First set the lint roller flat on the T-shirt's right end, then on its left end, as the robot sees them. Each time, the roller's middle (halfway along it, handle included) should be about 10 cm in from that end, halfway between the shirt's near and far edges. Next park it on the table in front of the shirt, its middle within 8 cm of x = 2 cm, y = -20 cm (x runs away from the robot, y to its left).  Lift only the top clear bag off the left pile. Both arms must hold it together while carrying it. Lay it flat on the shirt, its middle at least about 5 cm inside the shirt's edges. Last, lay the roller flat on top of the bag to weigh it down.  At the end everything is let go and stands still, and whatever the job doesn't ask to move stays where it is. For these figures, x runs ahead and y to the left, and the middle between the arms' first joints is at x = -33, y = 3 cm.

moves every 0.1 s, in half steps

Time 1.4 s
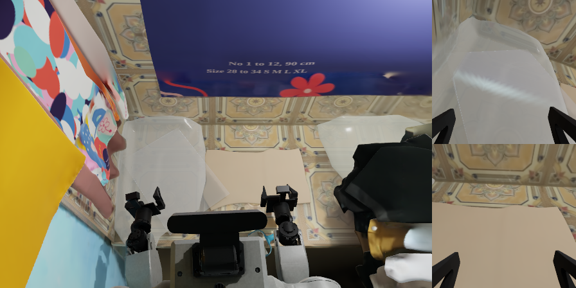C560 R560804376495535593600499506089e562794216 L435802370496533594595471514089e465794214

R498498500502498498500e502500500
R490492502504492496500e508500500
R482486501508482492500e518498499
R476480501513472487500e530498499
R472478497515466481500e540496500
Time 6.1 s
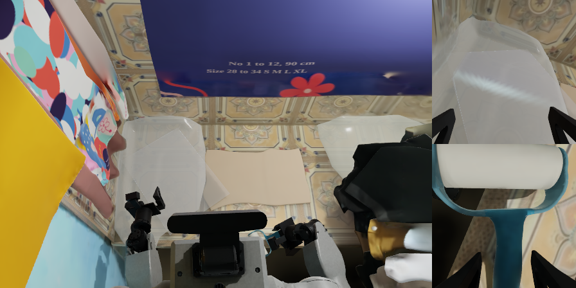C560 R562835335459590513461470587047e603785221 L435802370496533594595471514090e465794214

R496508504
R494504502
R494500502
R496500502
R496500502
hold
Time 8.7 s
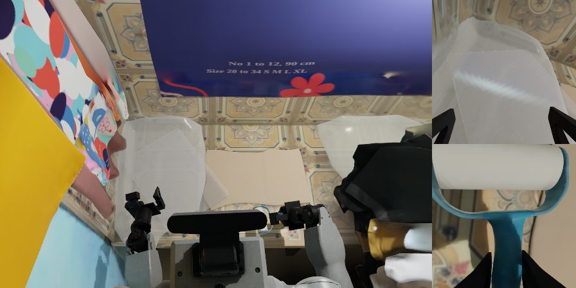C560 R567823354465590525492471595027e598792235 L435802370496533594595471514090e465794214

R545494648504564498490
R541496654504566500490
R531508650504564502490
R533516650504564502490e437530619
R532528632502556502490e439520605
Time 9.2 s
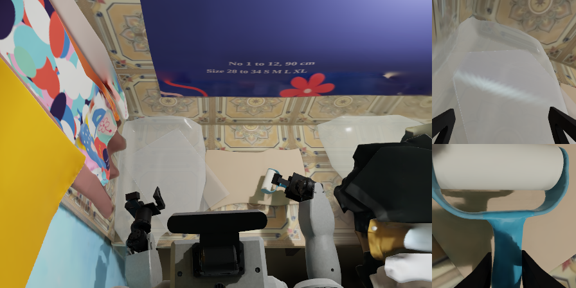C560 R577826386484590540540469586027e587800258 L435802370496533594595471514090e465794214

R525532611502546502490e444514592
R515530573502530502490
R504526542502516502490
R503520516500508502490
R502512506
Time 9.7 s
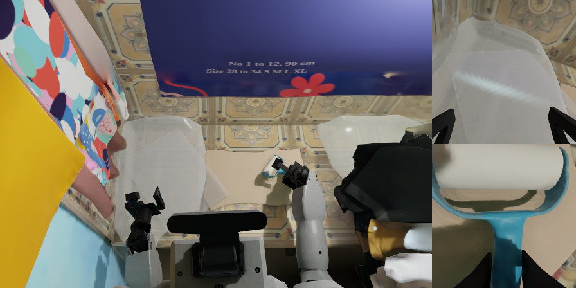C560 R580834400491590543556469577027e578802270 L435802370496533594595471514090e465794214

hold
hold
R502496502
R502496502
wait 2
R500500500500500500521
R500500500500500500521
R500500500500500500519
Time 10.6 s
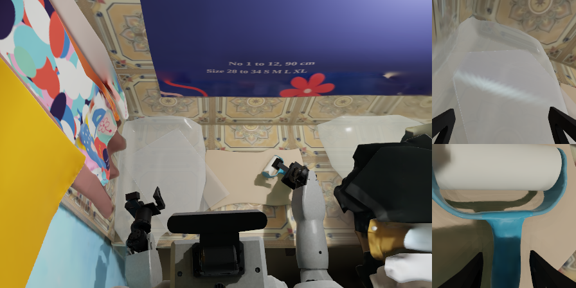C560 R580834400492590543556469577045e578802270 L435802370496533594595471514090e465794214

hold
hold
hold
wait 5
R500500500500500500460
R500500500500500500460
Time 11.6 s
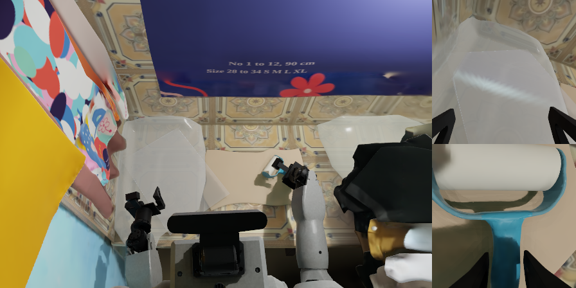C560 R580834400492590543556469577030e578802270 L435802370496533594595471514090e465794214

R500500500500500500467
R500500500500500500473
R500500500500500500473
R500500500500500500473
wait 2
R498490500
R496482500
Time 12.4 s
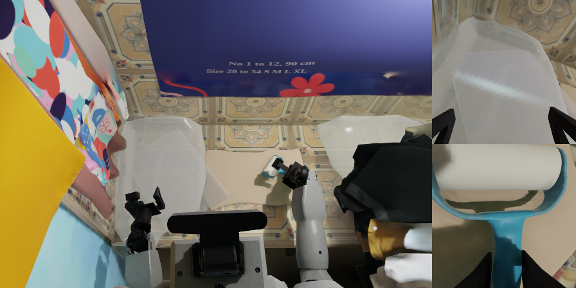C560 R580833400491590542557469576027e578802270 L435802370496533594595471514090e465794214

R478456503
R464436506
R429438513
R411452518504502498490
R385480515e415510522
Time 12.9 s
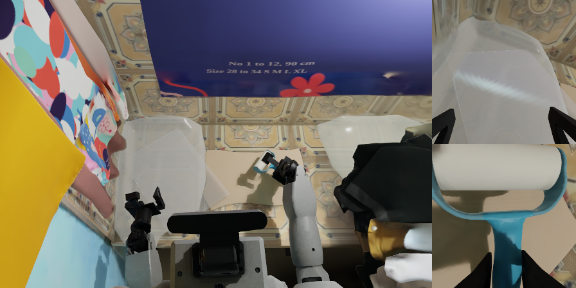C560 R567823401494590543557468575027e574802273 L435802370496533594595471514090e465794214

R361496514e385512519
R347510517500502504490e369508516
R335518517e373502514
R361524514
R391528513
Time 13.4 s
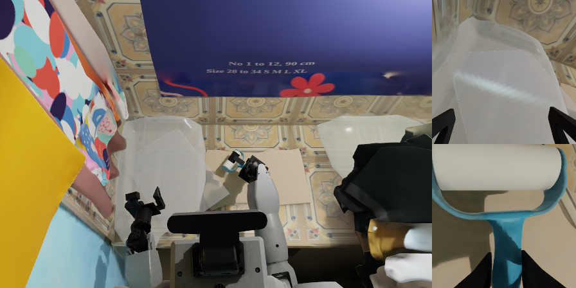C560 R533828404492590542558470576027e549803276 L435802370496533594595471514090e465794214

R426528505
R450524500e448494492
R458516488e457496482
R459508480
R467504477
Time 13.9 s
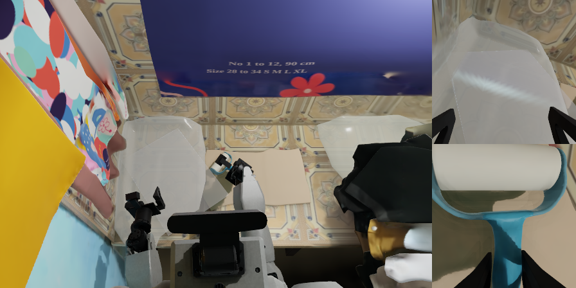C560 R522832402493590542558470575027e540802274 L435802370496533594595471514090e465794214

R473502479
R484500491
R494502500
R502502504
R504502506
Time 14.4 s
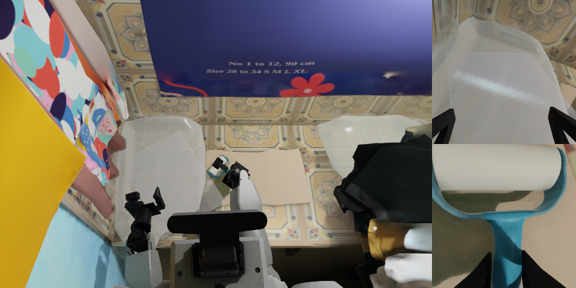C560 R520833400493590542558470575027e538802271 L435802370496533594595471514090e465794214

R502500504
R502498504
hold
hold
R502498504
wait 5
R500500500500502500521
R500500500500502500521
R500498500500500500519
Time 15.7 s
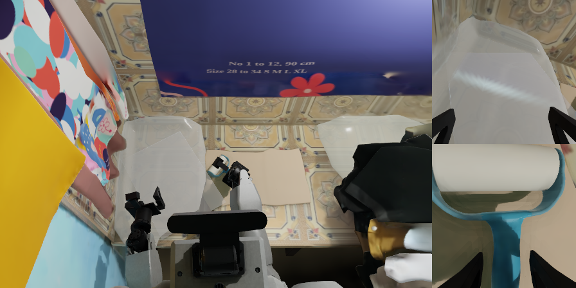C560 R520833401493590543558469575045e538802272 L435802370496533594595471514090e465794214

hold
hold
hold
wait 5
R498502500500500500460
R498500500500500500460
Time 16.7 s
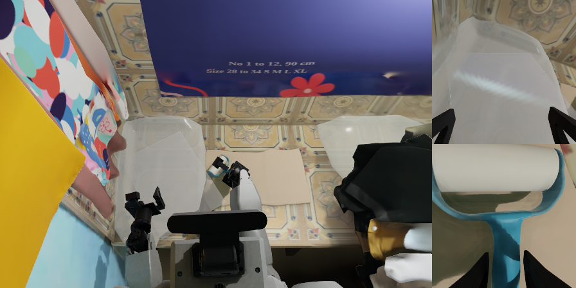C560 R520833401493590543558469575030e538802272 L435802370496533594595471514090e465794214

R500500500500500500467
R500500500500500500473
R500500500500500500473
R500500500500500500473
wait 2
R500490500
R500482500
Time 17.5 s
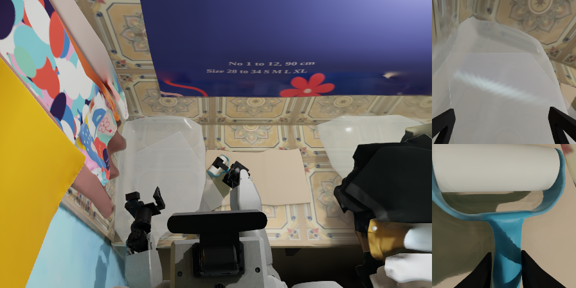C560 R520833400493591542559470575027e539802272 L435802370496533594595471514090e465794214

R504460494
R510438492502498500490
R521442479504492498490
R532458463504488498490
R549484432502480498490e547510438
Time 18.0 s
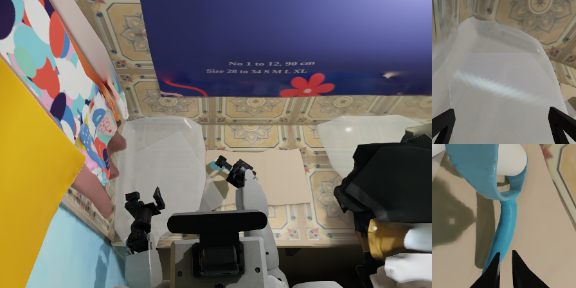C560 R523820395490590543553468578006e545803269 L435802370496533594595471514090e465794214

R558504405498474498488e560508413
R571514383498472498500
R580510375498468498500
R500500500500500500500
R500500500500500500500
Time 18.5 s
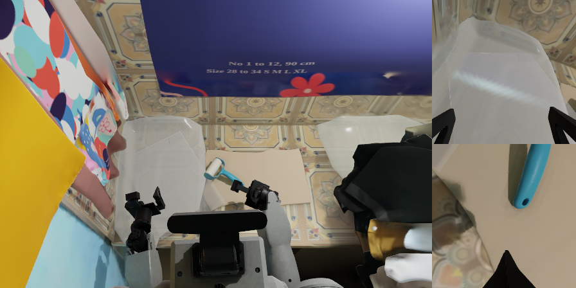C560 R536823376484591539540470587000e558804250 L435802370496533594595471514090e465794214

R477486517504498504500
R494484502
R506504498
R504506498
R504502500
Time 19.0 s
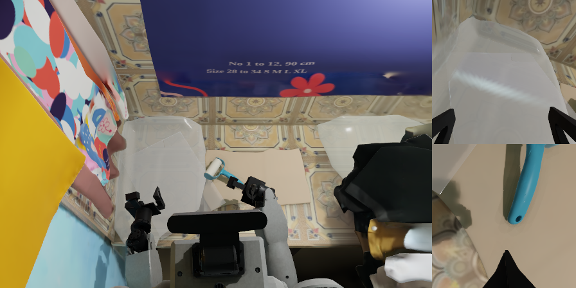C560 R532820378481589541539469587000e556804253 L435802370496533594595471514090e465794214

R504502500
R500502502500500500540
R498502504500500500540
R487502517496502502539
R479500529494504504519e496502540
R464496546492508506506e485502563
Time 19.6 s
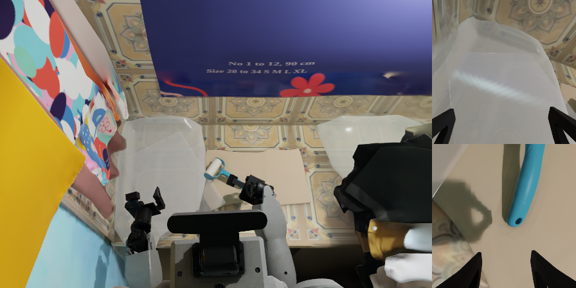C560 R532823379482591538541472587046e556804256 L435802370496533594595471514090e465794214

R453490558492508508500
R449492564492510510500
R447492564490510510500
R449494556490508510500
R456492550494506508500
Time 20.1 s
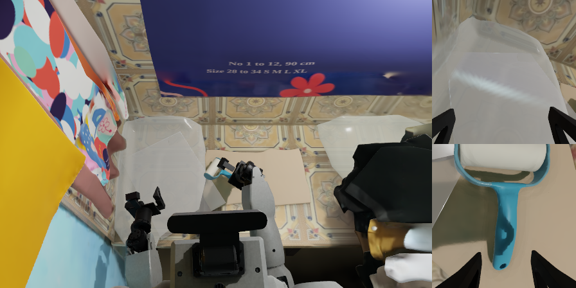C560 R521822394478592531550483585047e548803274 L435802370496533594595471514090e465794214

R470498535496504506500
R481504521
R488518509
R494528504
R494534502
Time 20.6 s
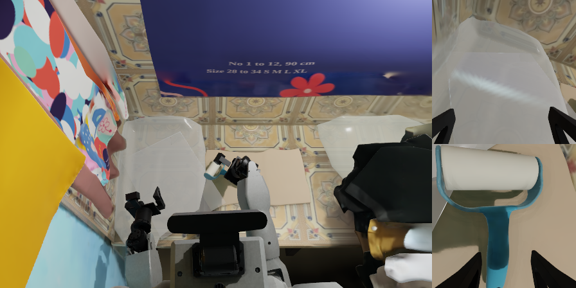C560 R518825398477592531552485584047e544802278 L435802370496533594595471514090e465794214

R498538502
R498536500
R496530500
R496518500
R496510500e510502500
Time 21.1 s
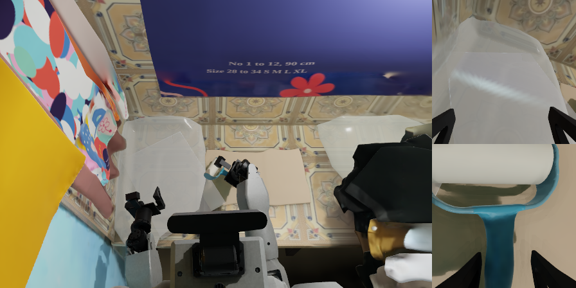C560 R518832399477593530552485584047e543802277 L435802370496533594595471514090e465794214

R496502500e512502503
hold
hold
hold
hold
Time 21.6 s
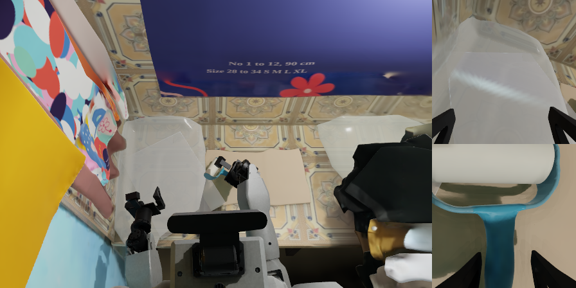C560 R518833399477593530552486584047e544802277 L435802370496533594595471514090e465794214

hold
hold
hold
R500500500500502500460
R500500502500502500460
R500500500500500500467
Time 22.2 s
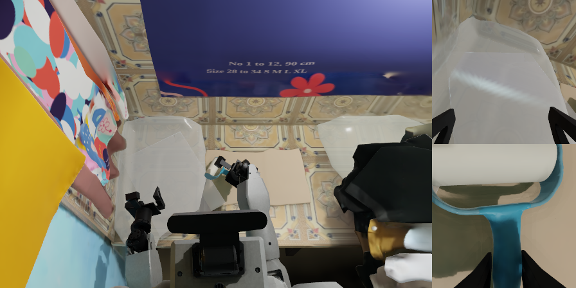C560 R518833399477593530552486584027e544802277 L435802370496533594595471514090e465794214

R500500500500500500473
R500500500500500500473
R500500500500500500473
R500500500
hold
R500490500
R500482500
R500464496
R504446494
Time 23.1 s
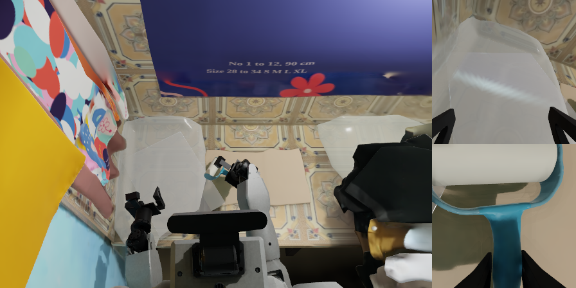C560 R518831397477593529552487584027e545802277 L435802370496533594595471514090e465794214

R519450483504494498490
R531462469506490496490
R551484436506486494490
R564504409504482492490
R577510381506476490490
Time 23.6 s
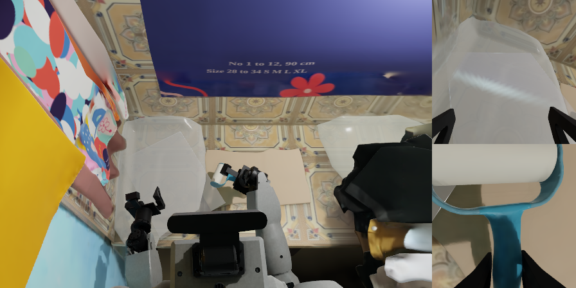C560 R526822385476592531541480589027e556804266 L435802370496533594595471514090e465794214

R592508374509474488490
R598506362511470488490e609480351
R603508350511466488490e617464335
R605520347511466488490e618448325
R599528352511468488490e606438329
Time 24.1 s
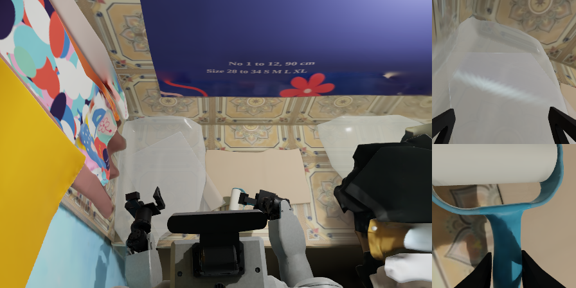C560 R544824362477591534523472593027e574800240 L435802370496533594595471514090e465794214

R578524377508474490490e584442358
R569534385506474490490e572438367
R565544395506476492490e562436377
R548548420504484494490e544448408
R533548441502490496490e527462435
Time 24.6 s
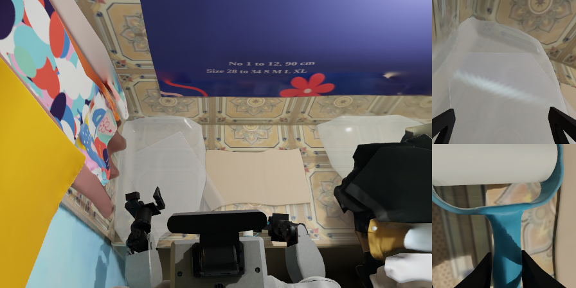C560 R556832343477591535508466594027e585791218 L435802370496533594595471514090e465794214

R513530469
R502512494
R502502504
hold
R500498504
hold
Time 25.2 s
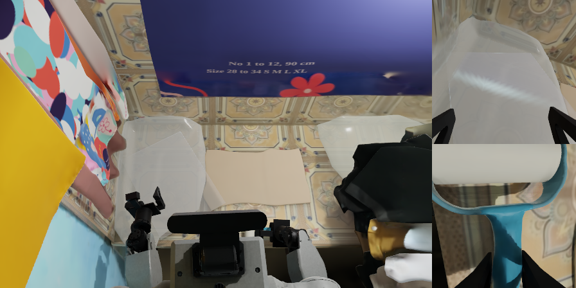C560 R557835340476591534507466594027e586788214 L435802370496533594595471514090e465794214

hold
hold
hold
R500500500500500500521 L500500498500500498460
R500500500500500500521 L502500498500500498460
R500496500500500500520 L506500492500500490460e463498482
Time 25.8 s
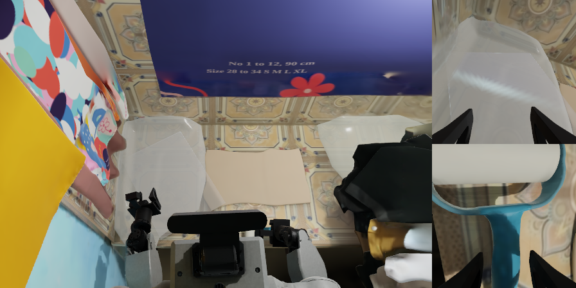C560 R557835341476591535507466594045e586789214 L435802370497533594594469514047e465794214

R500492498 L509502486501500484478e457494474
R498474492 L513502473499500478494
R499452488 L514502465499498470500
R484440493508494500500 L528500453500496452500e516474455
R472440497514490501500 L533504443499496444500e509468442
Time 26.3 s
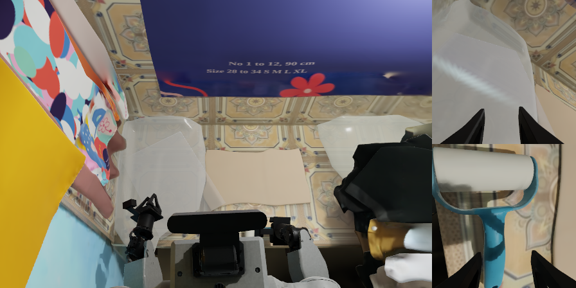C560 R555825341475589538505462592047e587788214 L441802363506532595579441515032e465790207

R446462510524484501500 L531512431499496444500
R423480523534480502500 L531518425499496440500
R398496533542474504500 L538532420499494434500e533444429
R390504541548470504500 L538542416497494434500e507442424
R382514545550468504500 L532556415497498442500
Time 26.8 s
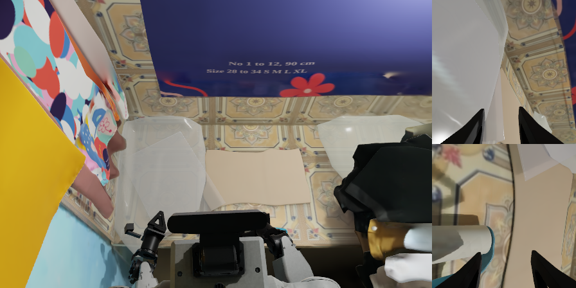C560 R532820349462569562488430571047e586788213 L450806346519523596536408515032e470779192

R382514549552468502500 L528570417496498446500
R396520547548472502500 L527568429496496452500e480460451
R406526544544474502500 L525562439496496458500e456468454
R430528535532480499500 L518552453497500472500
R447526528524484499500 L508546462497500482500
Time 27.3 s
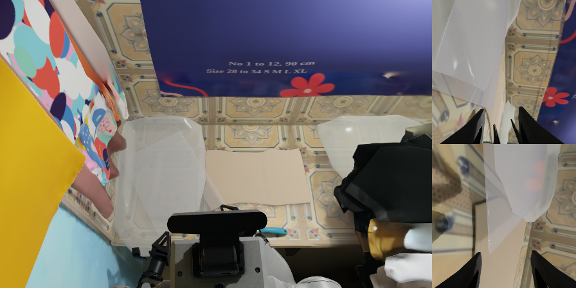C560 R507824360445541573478409535047e584793221 L455820332524517596501401517032e466771182

R471516517514492499500 L505526480499500488500e451492484
R488510509506496498500 L504512490500500492500e439496483
R498508502 L502506494e447498488
R500506498 L494504494
R498506496 L496504496
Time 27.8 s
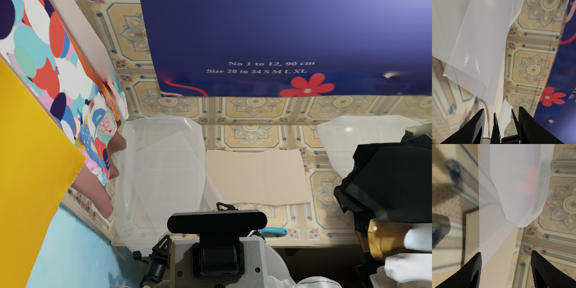C560 R505825362443537573477407530047e583794225 L456822331525515596497401516032e459771180

R500504496
R500504496
R500504498
hold
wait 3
R500504500500500500485 L500500500500500500508
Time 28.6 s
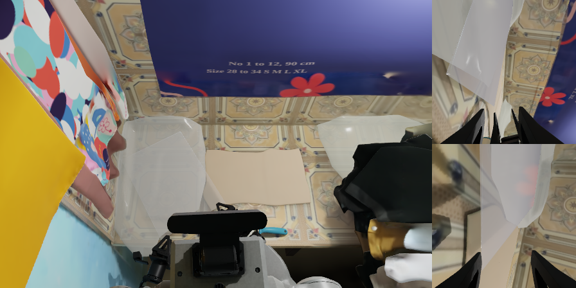C560 R504825362443538573477407530044e584794225 L456822330525515596496401517034e459770180

R500510498500500500485 L500500500500500500508
R498522500500500500491 L500500500500500500505e470498495
R496530504 Le462498494
R491530514 L504502498
R487520523
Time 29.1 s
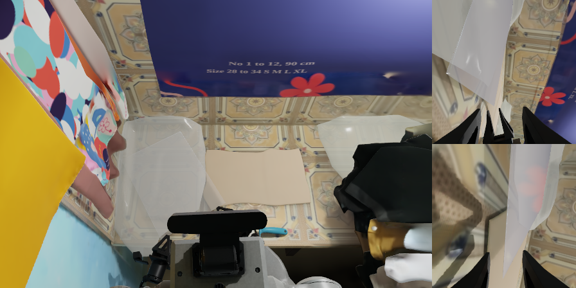C560 R504832362443539573476408531031e583795226 L456822330525515596496401517040e455770179

R480502535
R478494537 Le472498497
R480494533 L500500500500498500500e468498497
R485496525
R491494516502502504500
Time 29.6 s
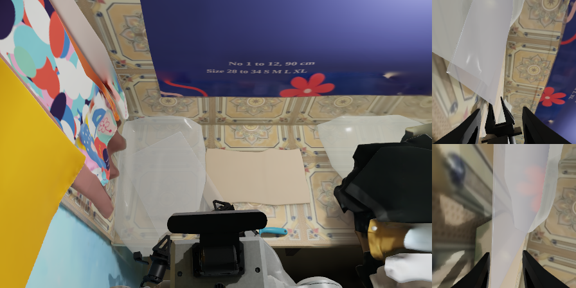C560 R500832369443538573477407530031e579798232 L457822330525515596496401517040e452770179

R494488508504502504500
R498476504510502508500
R498466502513500513500
R500460502515500517500 L498500504e480502501
R502458498517500517500 L496500508e480504503
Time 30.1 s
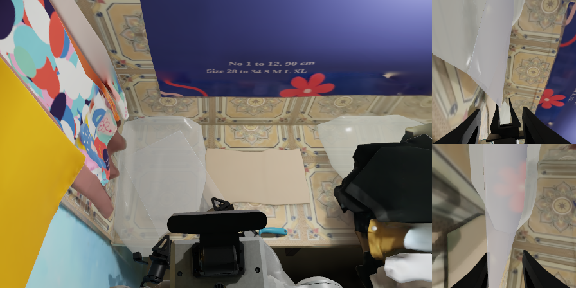C560 R499825370440524576486403520031e579797231 L456822330524515596496401517040e451771179

R504462498515502515500 L489502522
R506470500512502511500 L480504535
R504482502506502506500 L474500549
R504488502504500504500 L474498551
R504492502 L484500537
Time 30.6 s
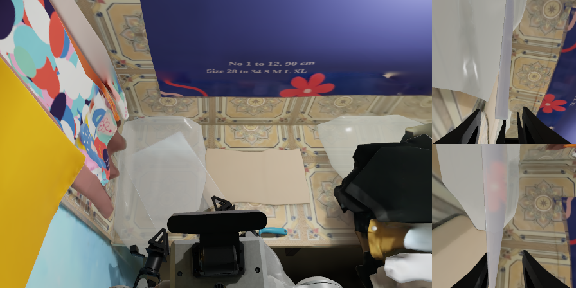C560 R499820369439515578492401512031e579797230 L451823338524515596496402517040e448775184

R504496502 L491500524
R504498502 L497498512
R504498502 L498500506
hold
hold
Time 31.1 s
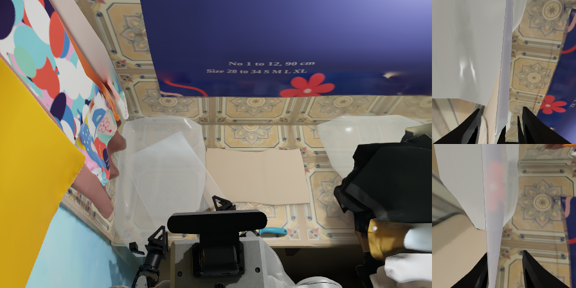C560 R499820370439514578493401512031e579797230 L451823339524515596496401517040e447777186

L498498504
L498498504
hold
hold
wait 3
R500498500500502500469 L500492500502500498461
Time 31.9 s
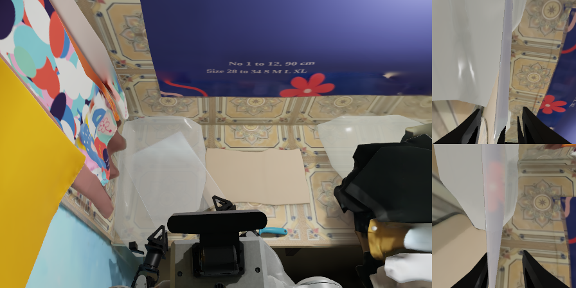C560 R499820370439514578493401512024e579797230 L451823340524515596496401517033e447777186

R500498500500502500469 L500486500504500496461
R498498500500500500482 L500480500506500496475
R500498502 L500480498506500496500
R500494502 L500484498
R500492502 L500486498
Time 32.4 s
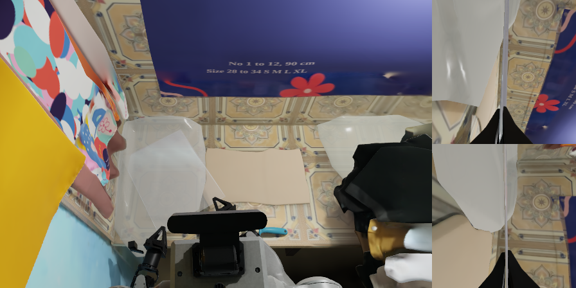C560 R499819369439513578494401512002e579797229 L450820340525512596494401513003e447777186

R502484500 L502480498
R504476500 L504472498
R514474497498504500498 L512470499
R522480493 L518474499500502498498
R537490488498506500498 L528486499498504498498
